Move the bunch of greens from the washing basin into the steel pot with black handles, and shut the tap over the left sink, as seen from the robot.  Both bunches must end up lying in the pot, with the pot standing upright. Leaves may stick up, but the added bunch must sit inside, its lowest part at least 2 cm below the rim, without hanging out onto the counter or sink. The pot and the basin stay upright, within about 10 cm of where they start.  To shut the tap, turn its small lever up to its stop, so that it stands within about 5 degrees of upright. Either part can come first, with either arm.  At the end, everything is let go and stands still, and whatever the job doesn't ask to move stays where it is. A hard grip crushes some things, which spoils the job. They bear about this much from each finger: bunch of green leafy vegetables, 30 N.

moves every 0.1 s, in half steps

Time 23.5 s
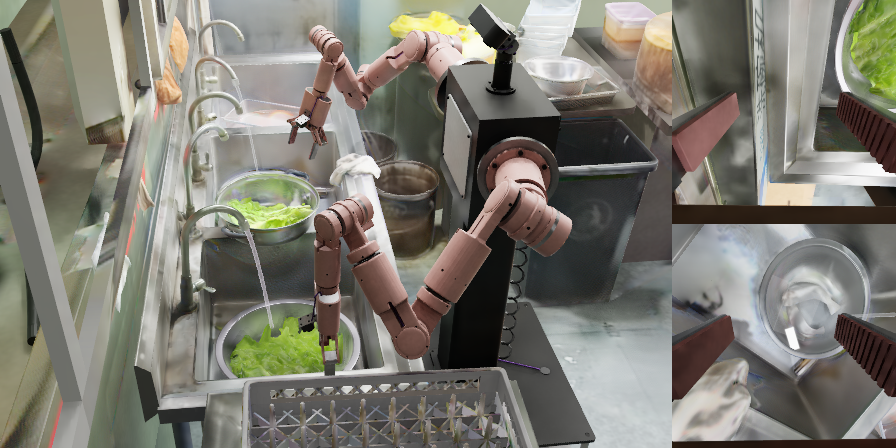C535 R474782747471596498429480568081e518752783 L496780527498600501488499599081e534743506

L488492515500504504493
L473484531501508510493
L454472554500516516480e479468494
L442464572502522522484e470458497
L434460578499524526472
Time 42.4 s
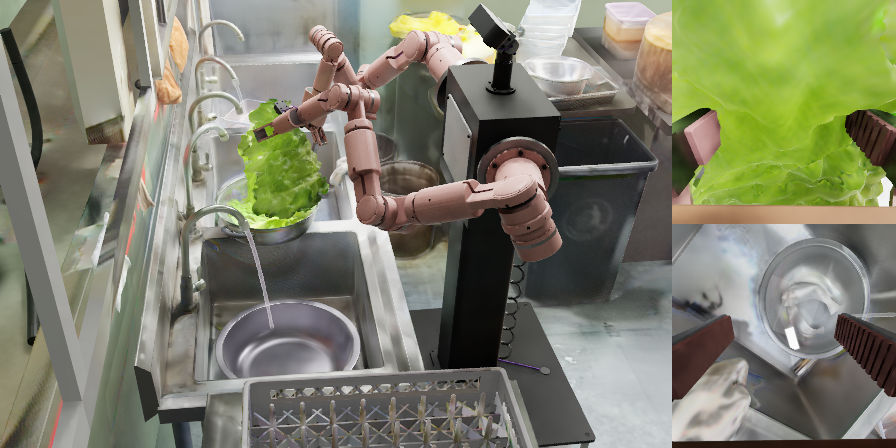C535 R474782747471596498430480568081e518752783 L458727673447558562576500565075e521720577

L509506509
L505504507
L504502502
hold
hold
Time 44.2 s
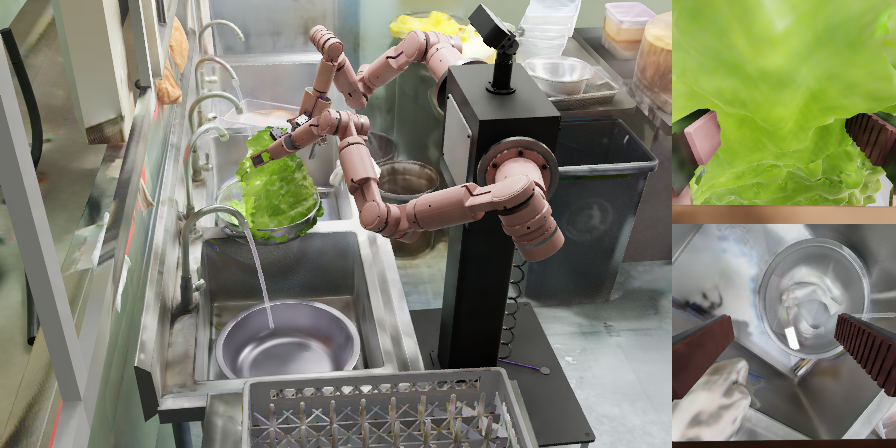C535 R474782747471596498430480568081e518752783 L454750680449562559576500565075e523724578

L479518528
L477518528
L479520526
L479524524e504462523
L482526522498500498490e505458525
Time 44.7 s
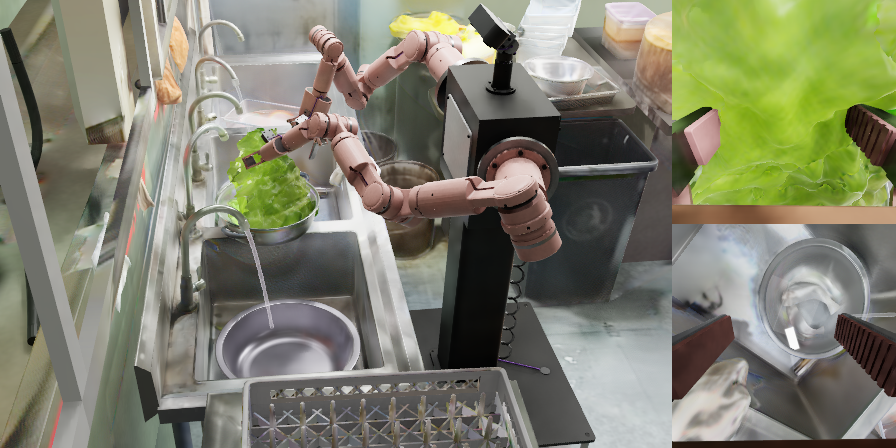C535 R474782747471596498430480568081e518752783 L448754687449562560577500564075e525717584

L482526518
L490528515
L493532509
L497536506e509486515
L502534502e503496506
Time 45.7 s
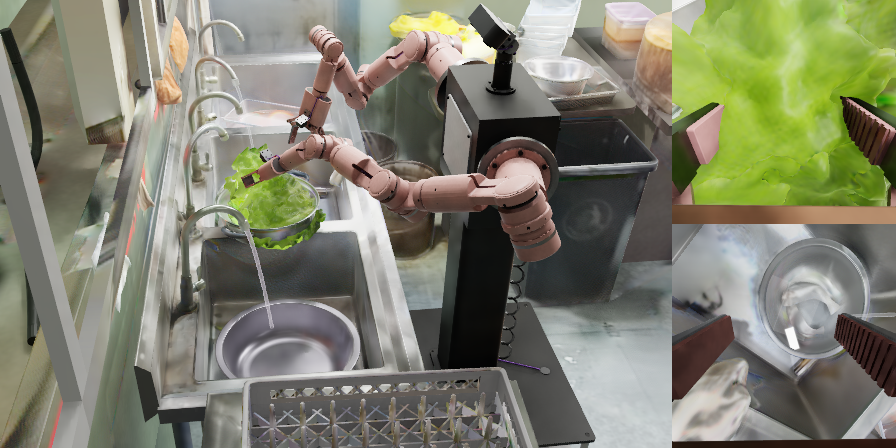C535 R474782747471596498430480568081e518752783 L446771691450563560576500564074e528715590

L500504500e507492511
Le507490511
Le505492509
Le505494509
Le505494509
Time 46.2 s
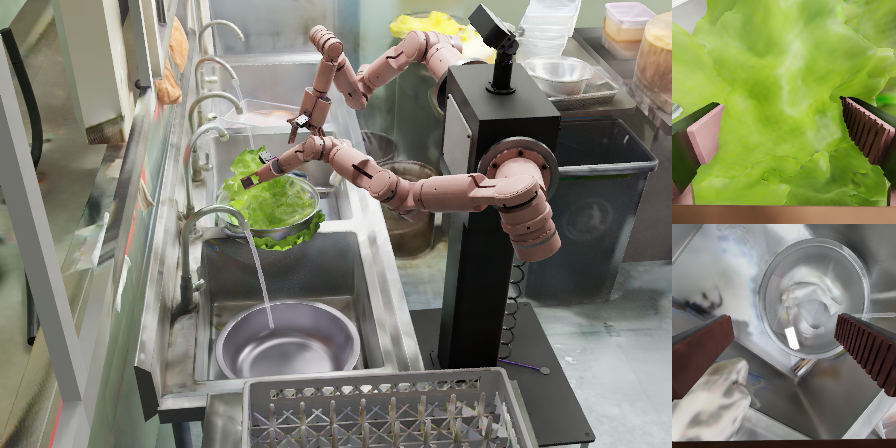C535 R474782747471596498430480568081e518752783 L445772690450563559576500565074e528715590

Le505492507
Le505492509
Le505494509
Le505492509
Le505492507
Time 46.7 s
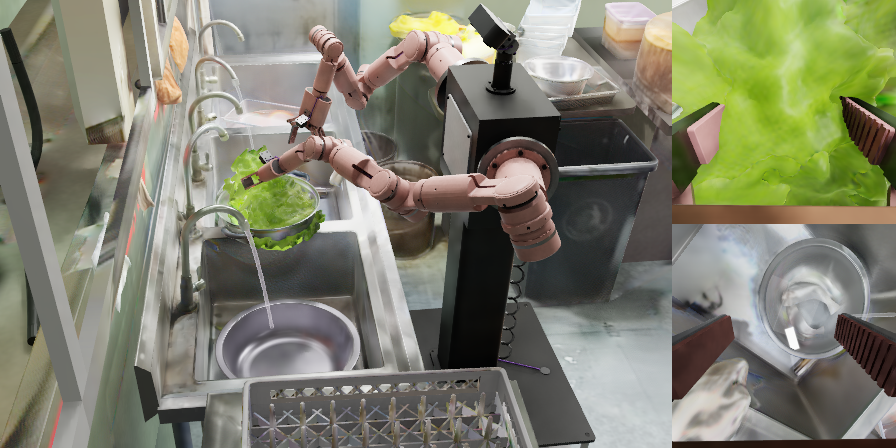C535 R474782747471596498430480568081e518752783 L446772691450563559577500564074e528715590

Le505494509
Le505494509
Le505492507
Le505492507
Le505494509
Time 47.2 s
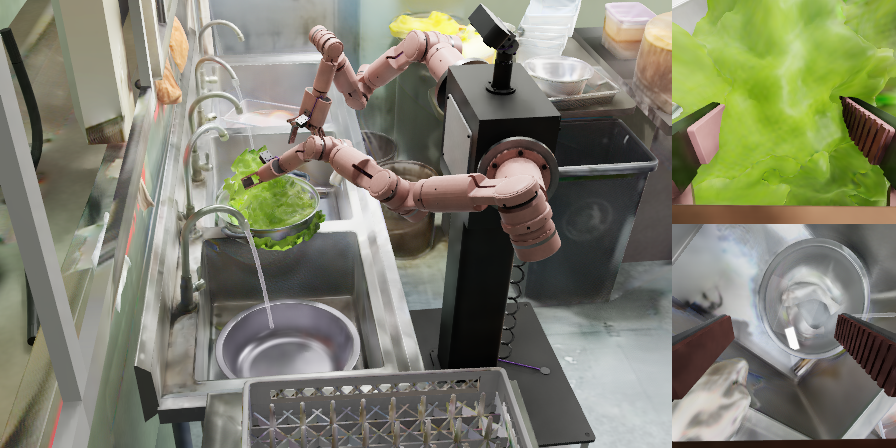C535 R474782747471596498430480568081e518752783 L446772691450563560577500564074e528715590

Le505494509
Le505492507
Le505492507
Le505494509
Le505494509
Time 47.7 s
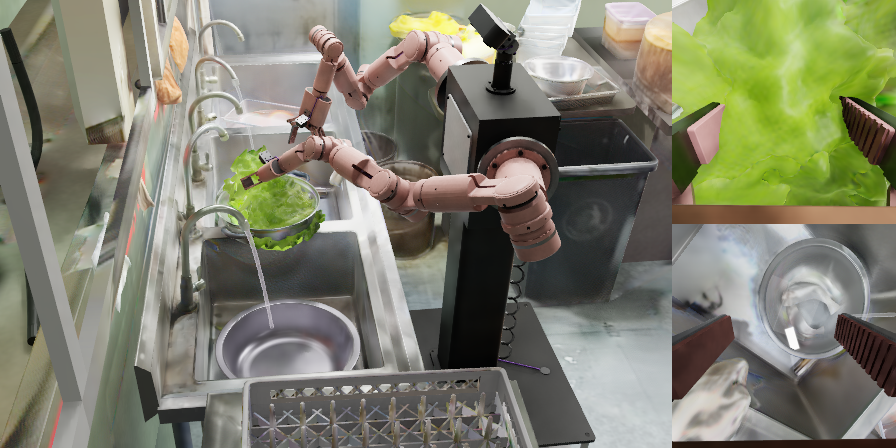C535 R474782747471596498430480568081e518752783 L446772690450563559576500565074e528715590

Le505492507
Le505492507
Le505494509
Le505494509
Le505492507
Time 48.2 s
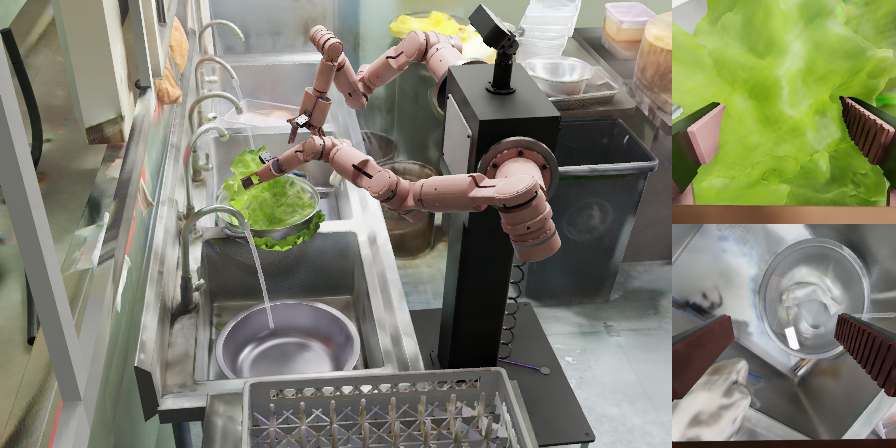C535 R474782747471596498430480568081e518752783 L446772691450563559576500564073e528715590

Le505492507
Le505494509
Le505494509
Le505492507
Le505492507
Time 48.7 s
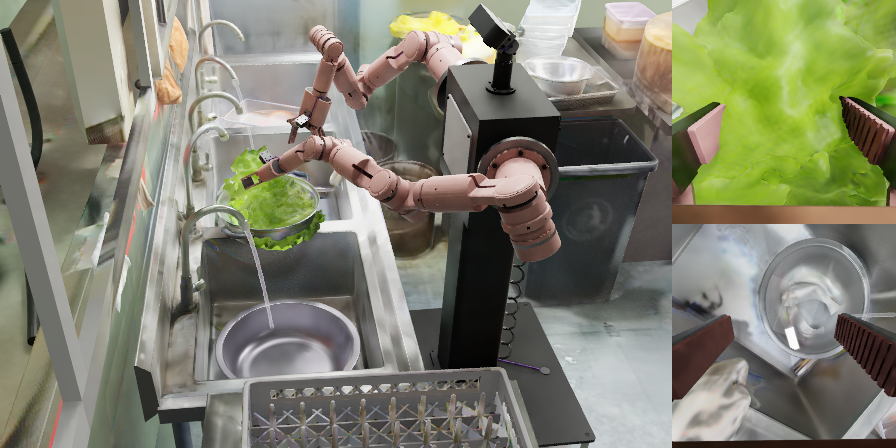C535 R474782747471596498430480568081e518752783 L446772691450563560577500564073e528715590

Le505494509
Le505494509
Le505492507
Le505492507
Le505494509
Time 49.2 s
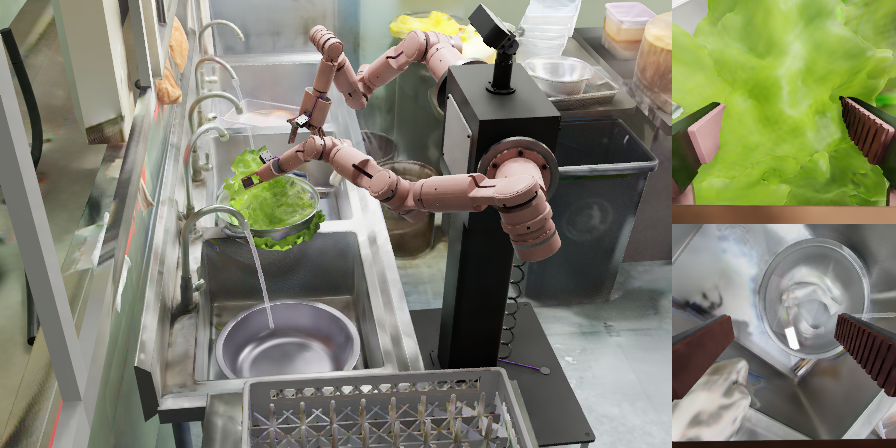C535 R474782747471596498430480568081e518752783 L446772691450563559576500564073e528715590

Le505494509
Le505492507
Le505492507
Le505494509
Le505494509
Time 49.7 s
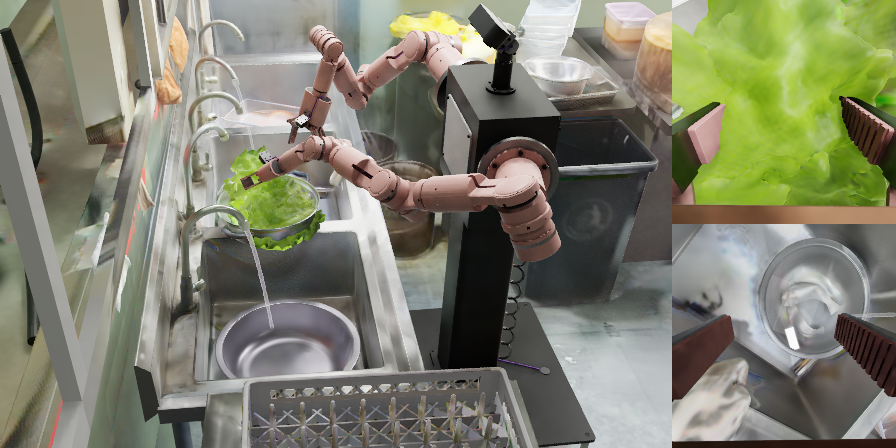C535 R474782747471596498430480568081e518752783 L446772690450563559576500565073e528715590

Le505492507
Le505492507
Le505494509
Le505494509
Le505492507
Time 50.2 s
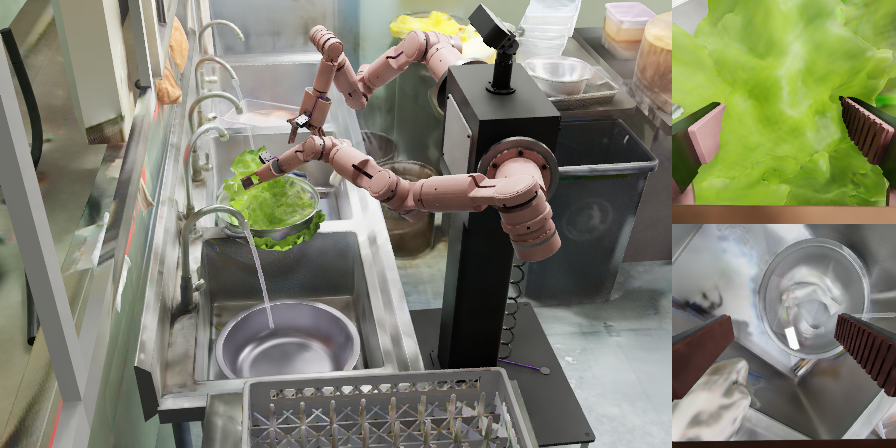C535 R474782747471596498430480568081e518752783 L446772691450563559576500564073e528715590

L500508500e505492509
L500514498e509494511
L500514498e507498509
L500514498e509500509
L500508498498500500514e507498509
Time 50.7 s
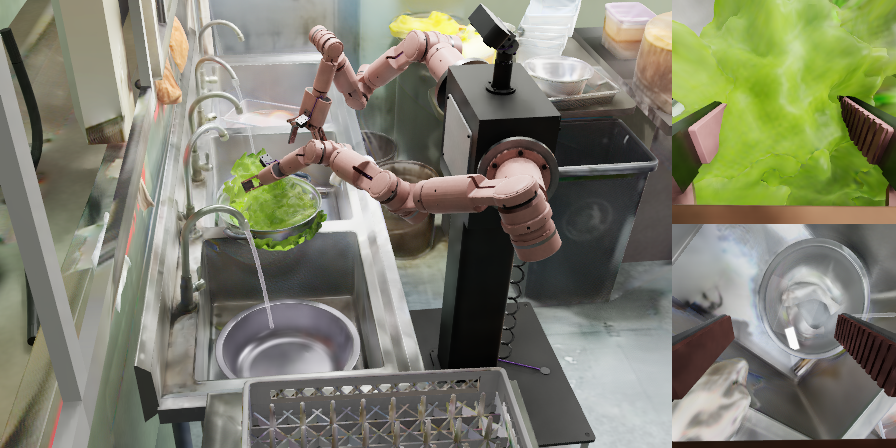C535 R474782747471596498430480568081e518752783 L446775690450563559576500565074e528715590

L502502500498500500509e507494509
L502498502500500500507
hold
hold
hold
hold
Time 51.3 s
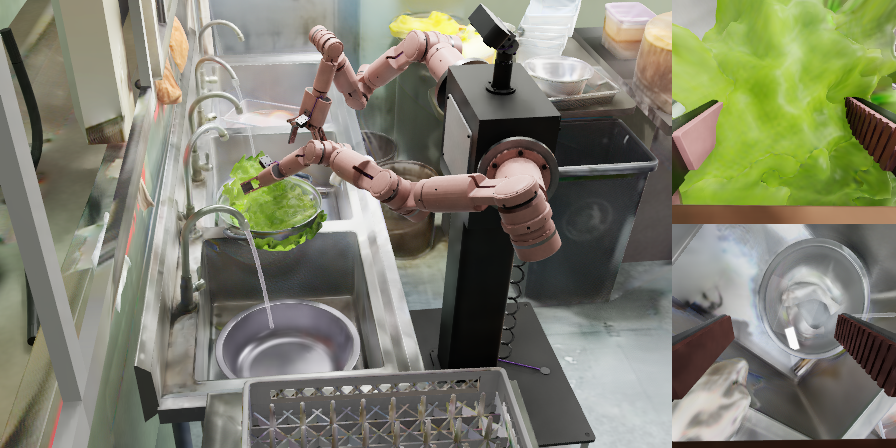C535 R474782747471596498430480568081e518752783 L446775690450563559576501565080e529715591

L505480492
L509460487
L514440479
L521428470502502502500
L530424459e479534448
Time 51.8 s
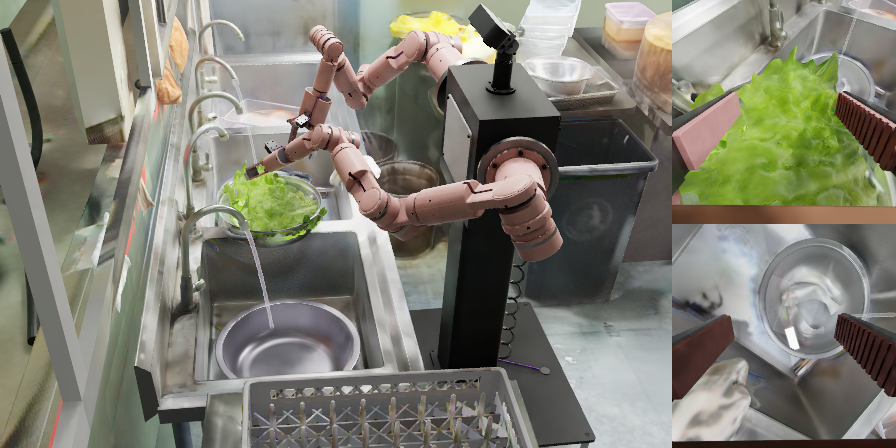C535 R474782747471596498430480568081e518752783 L451760685450563560577501564080e522720579

L537424450e487532454
L542426448
L542428446
L530448459
L519466474e501512492
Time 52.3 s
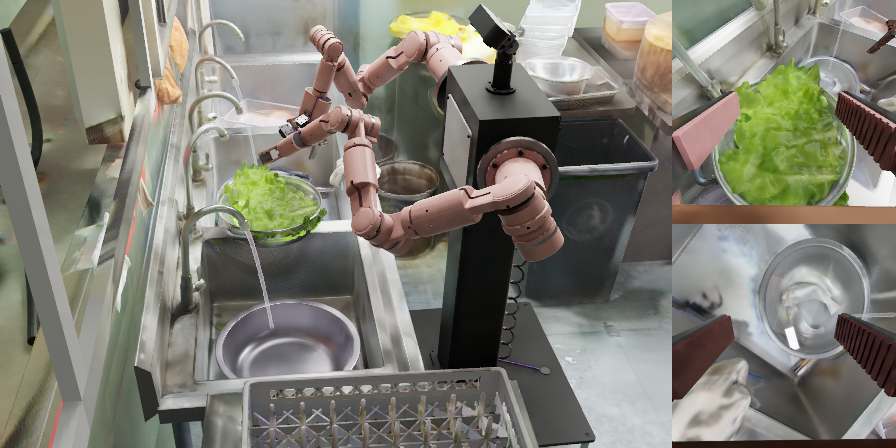C535 R474782747471596498430480568081e518752783 L461743672450563560577501564080e519724569

L509484487e506514503
L504496500
hold
hold
hold
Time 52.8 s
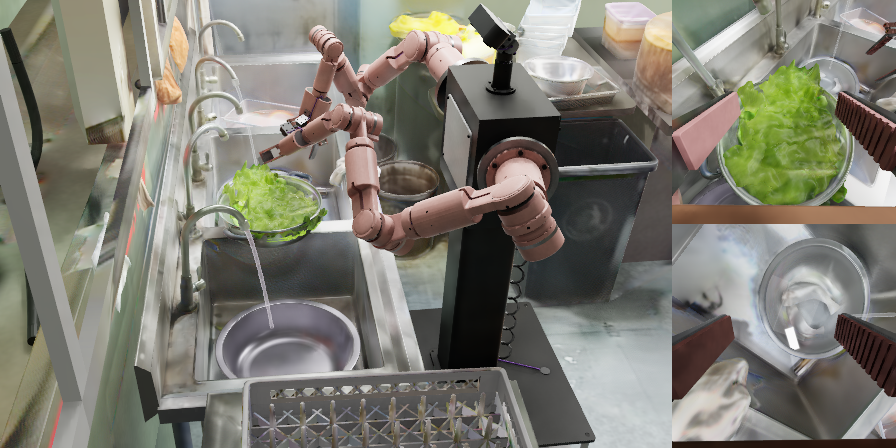C535 R474782747471596498430480568081e518752783 L461742671450562560577501564080e519725569

hold
hold
hold
hold
hold
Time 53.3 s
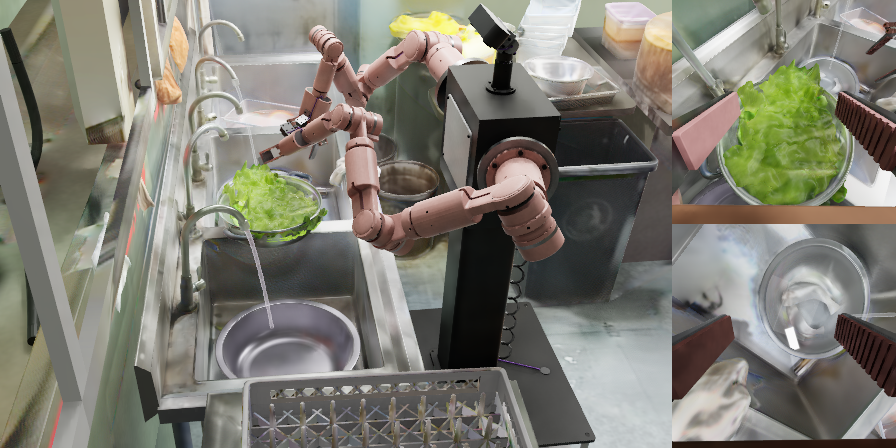C535 R474782747471596498430480568081e518752783 L461742671450562560577501564080e519725569

hold
hold
hold
hold
hold
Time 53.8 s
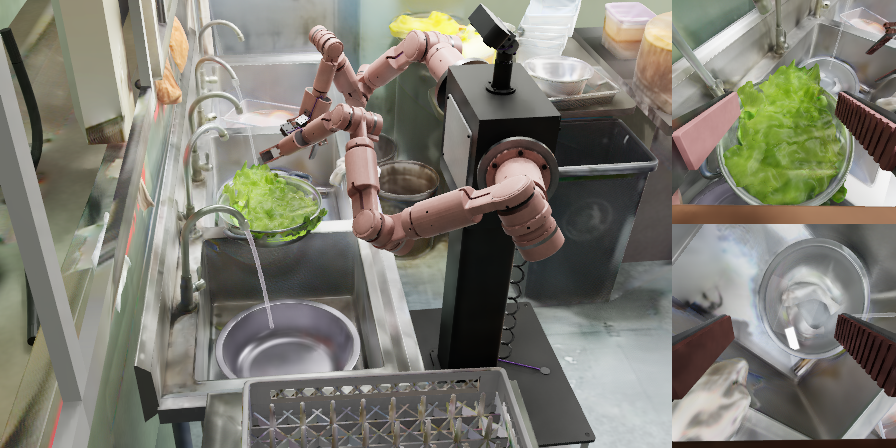C535 R474782747471596498430480568081e518752783 L461742671450562560577501564080e519725569

done
